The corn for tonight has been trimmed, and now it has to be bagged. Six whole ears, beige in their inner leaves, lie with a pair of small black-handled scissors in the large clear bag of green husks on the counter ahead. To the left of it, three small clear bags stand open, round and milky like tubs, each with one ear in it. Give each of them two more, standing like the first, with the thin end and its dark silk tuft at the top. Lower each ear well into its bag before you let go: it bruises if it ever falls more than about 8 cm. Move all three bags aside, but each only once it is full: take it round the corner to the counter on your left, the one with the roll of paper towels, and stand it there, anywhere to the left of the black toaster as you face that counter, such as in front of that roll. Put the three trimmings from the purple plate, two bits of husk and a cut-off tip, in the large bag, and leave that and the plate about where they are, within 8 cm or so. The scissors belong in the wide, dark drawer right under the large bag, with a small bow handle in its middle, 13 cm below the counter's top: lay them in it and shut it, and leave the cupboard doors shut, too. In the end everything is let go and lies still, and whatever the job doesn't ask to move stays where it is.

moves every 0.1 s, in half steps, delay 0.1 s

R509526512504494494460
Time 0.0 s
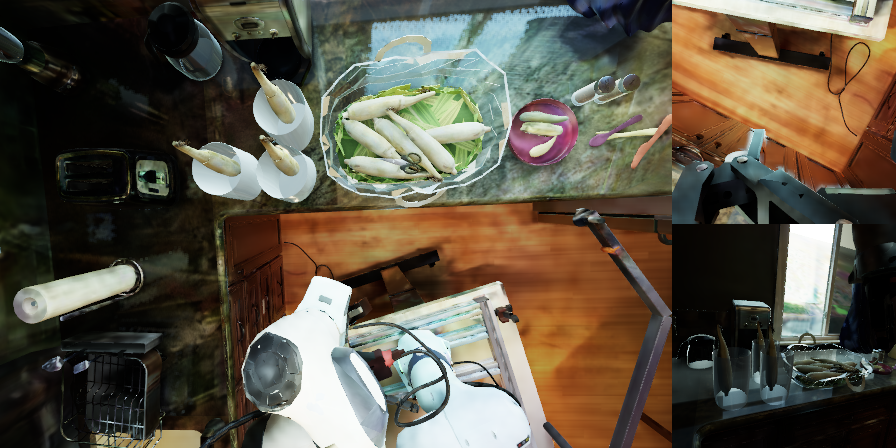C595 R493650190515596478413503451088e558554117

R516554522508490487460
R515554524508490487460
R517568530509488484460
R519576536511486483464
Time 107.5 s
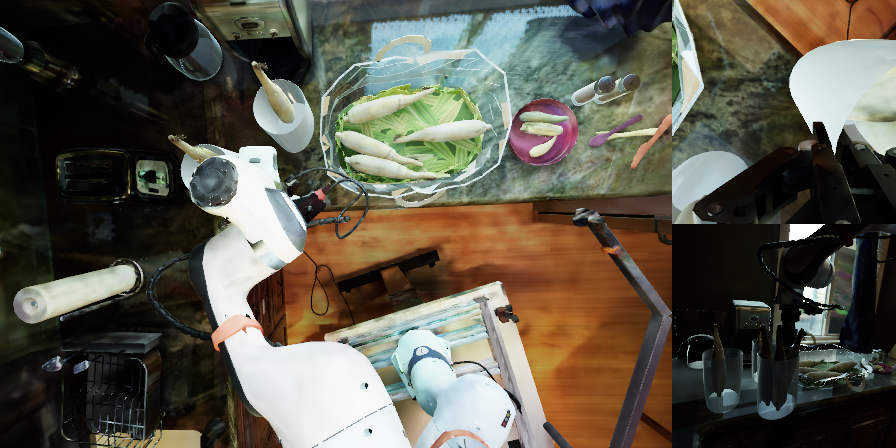C595 R457674253501600496429498429007e520562166

R504460416505486507493
R495460415505486507493
R486458416505484507493
R478460410506482506493
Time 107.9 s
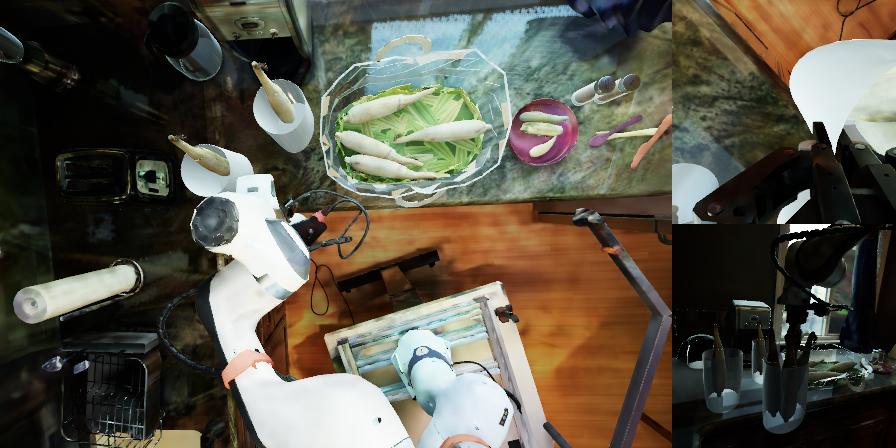C595 R456674239501600496436497423007e526558160

R479460425506486506493
R472460427506488506493
R462460431506486506493
R453460428506486506493
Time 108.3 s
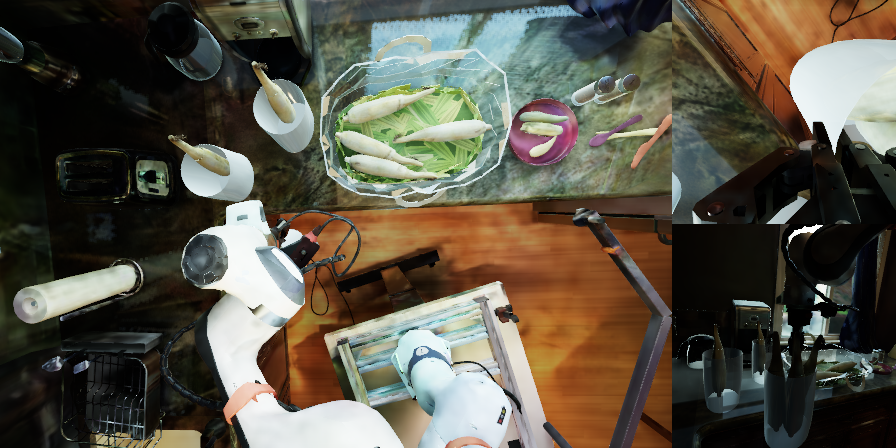C595 R452674227501600495443497418007e529556156

R457462441506488506493
R449462446506488506493
R442462451506488506493
R433462450506486504493
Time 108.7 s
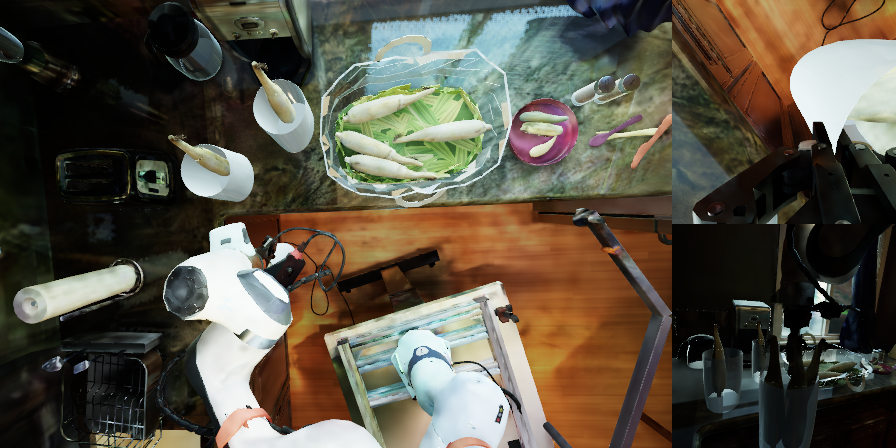C595 R445674217501600495450496413007e529556154

R439462460506490504493
R430464466506490504493
R421466469506490504493
R410470469505488502493
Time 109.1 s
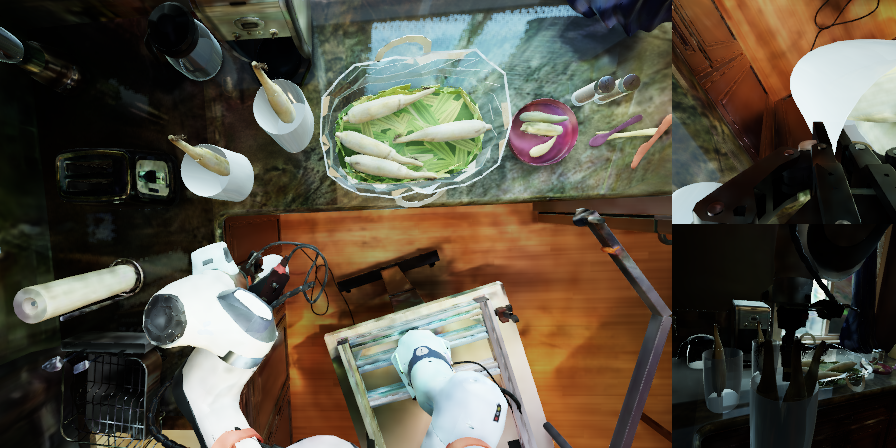C595 R438673208500600496457496410007e527556153

R419472476505492502493
R414472474503492503493
R411472473503490501493
R405468466503488501493
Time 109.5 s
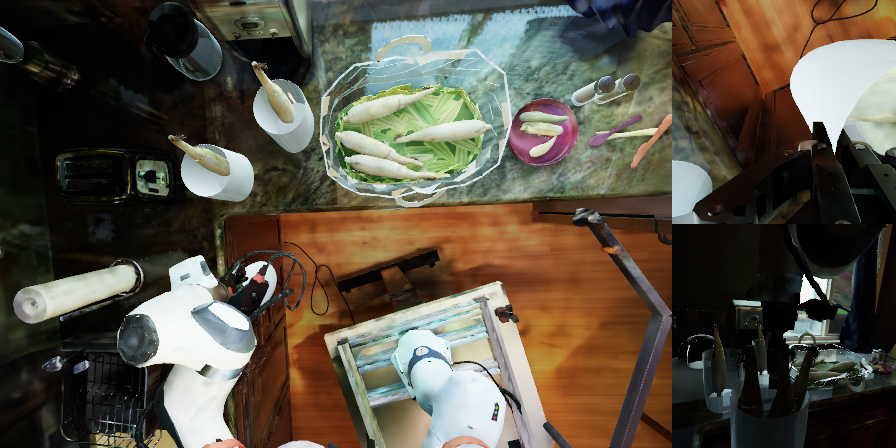C595 R428673203500600497463497407007e523557152

R420468472503492501493
R418468468500490500493
R418468466500490500493
R410466462500488500493
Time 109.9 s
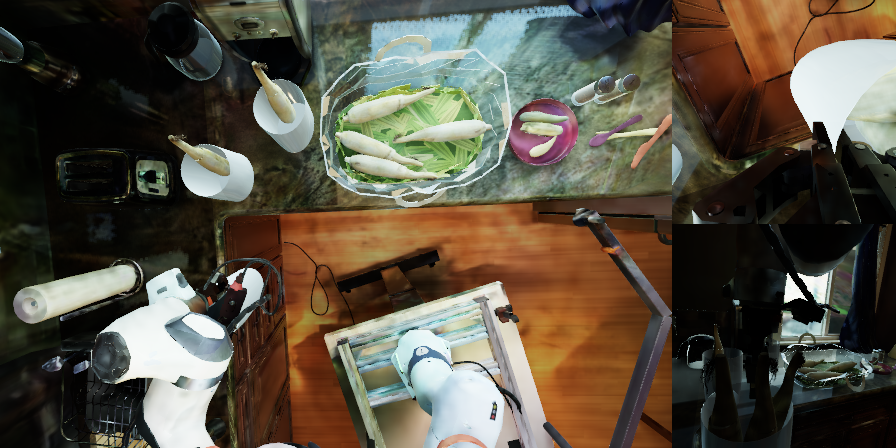C595 R416674197499600498470498405007e516560152

R421466469500490500493
R418468466500490500493e462524512
R415468465500490500493e458528513
R409468465500488500493
